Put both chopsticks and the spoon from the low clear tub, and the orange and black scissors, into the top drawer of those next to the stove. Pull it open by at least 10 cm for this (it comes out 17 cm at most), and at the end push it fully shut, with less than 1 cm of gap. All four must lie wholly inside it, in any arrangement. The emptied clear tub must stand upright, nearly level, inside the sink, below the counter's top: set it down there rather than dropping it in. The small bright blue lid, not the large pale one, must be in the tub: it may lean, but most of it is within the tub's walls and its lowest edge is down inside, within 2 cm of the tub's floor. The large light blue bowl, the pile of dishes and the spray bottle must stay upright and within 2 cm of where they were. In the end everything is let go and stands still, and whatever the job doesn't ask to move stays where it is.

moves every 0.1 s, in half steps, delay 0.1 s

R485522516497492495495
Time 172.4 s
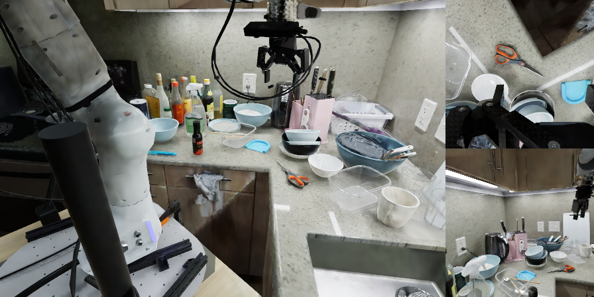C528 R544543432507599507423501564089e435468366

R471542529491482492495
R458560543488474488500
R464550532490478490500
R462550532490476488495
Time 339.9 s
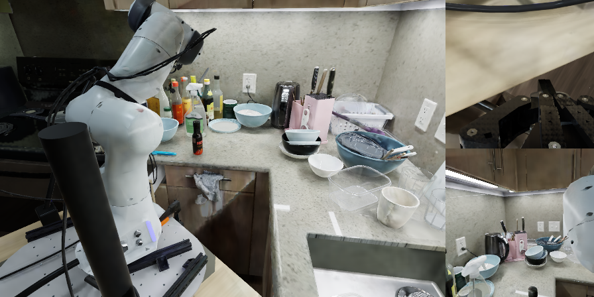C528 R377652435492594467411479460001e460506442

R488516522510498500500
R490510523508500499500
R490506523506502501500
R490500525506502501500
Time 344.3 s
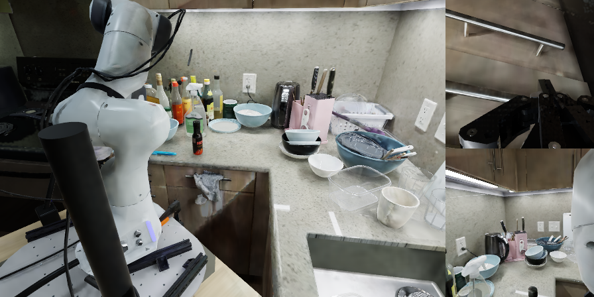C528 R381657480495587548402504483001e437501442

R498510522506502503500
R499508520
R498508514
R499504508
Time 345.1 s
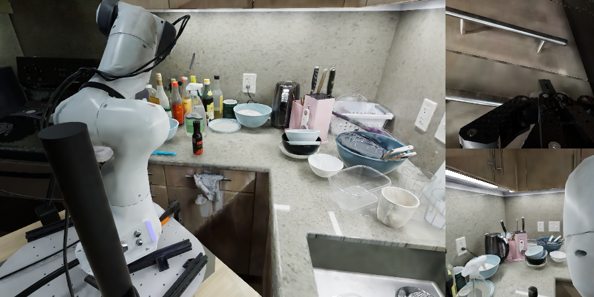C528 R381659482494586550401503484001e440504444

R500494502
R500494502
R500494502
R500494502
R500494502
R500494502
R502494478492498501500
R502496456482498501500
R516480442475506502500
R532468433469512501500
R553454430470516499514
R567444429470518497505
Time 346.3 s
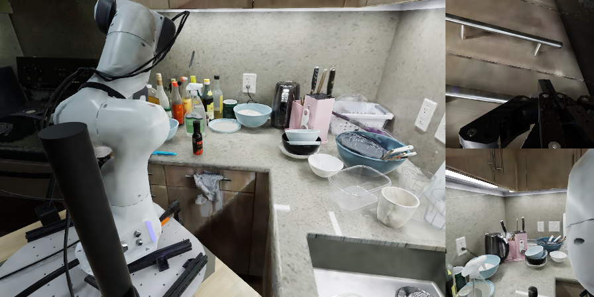C528 R381656480495590544401501487002e440500441

R575438430472518495512
R579436433475518494505
R581434433479514494517
R579434433481512495509
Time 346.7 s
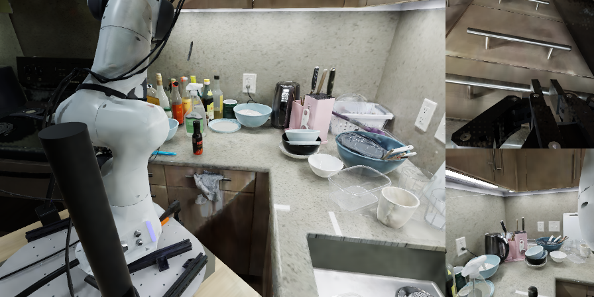C528 R388649477499593536400501494016e441492434

R579434431483510495517
R579434431483510495509
R580432425484506497518
R581428419488504498510
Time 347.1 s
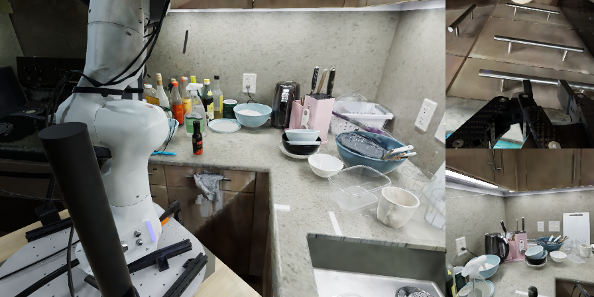C528 R398638472504596528400504499035e441481421

R563448430492504499509
R545466441494504499500
R524486454494504501500
R511498459493504503500
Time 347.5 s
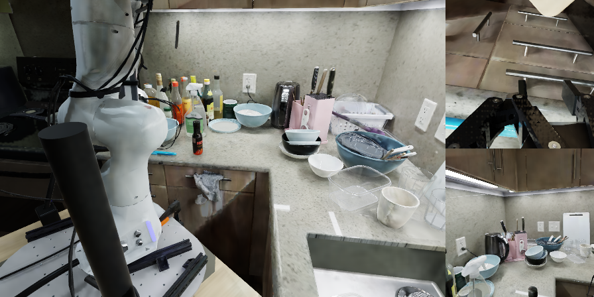C528 R406630468506596527400506499045e440474409

R506504465493504505500
R506508467493502505500
R505506472493502503500
R505504483
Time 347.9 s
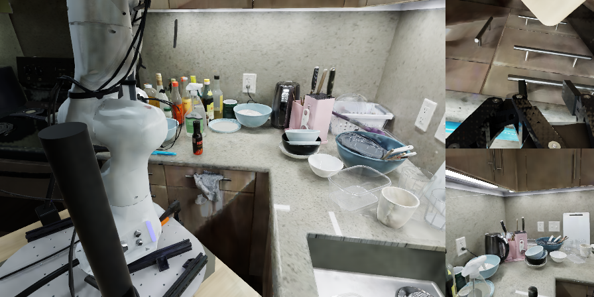C528 R406630465505597526400506500045e439473407

R503500492
hold
hold
hold
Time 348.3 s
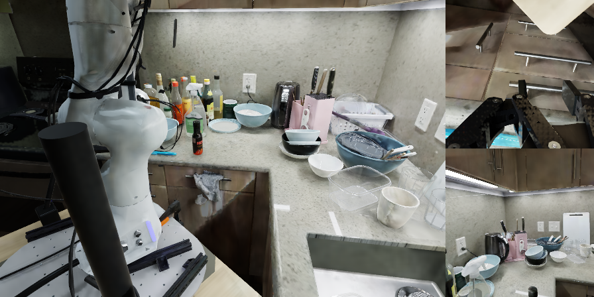C528 R407630462505597524400505500045e439473406

hold
hold
hold
hold
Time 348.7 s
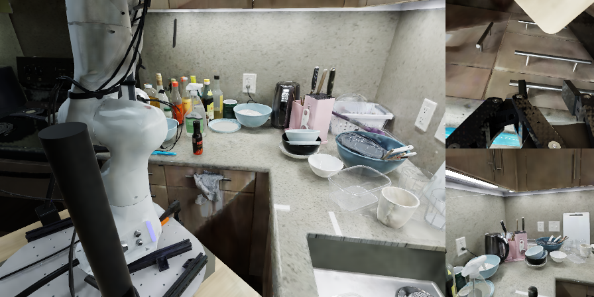C528 R407630463505597524400505500045e439473406

hold
hold
hold
hold
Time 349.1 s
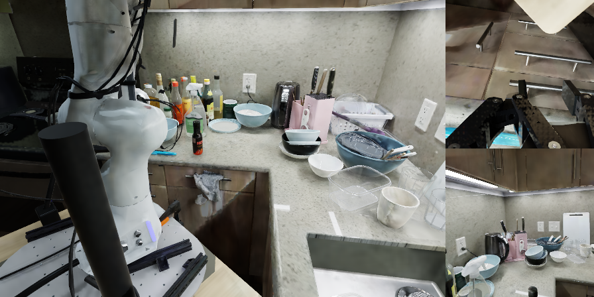C528 R407630463505597524400505500045e439473406

hold
hold
hold
hold
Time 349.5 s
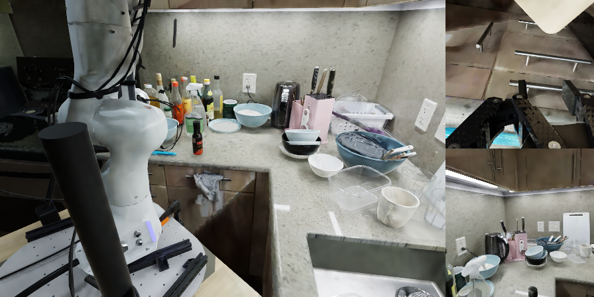C528 R407630463505597524400505500045e439473406

done
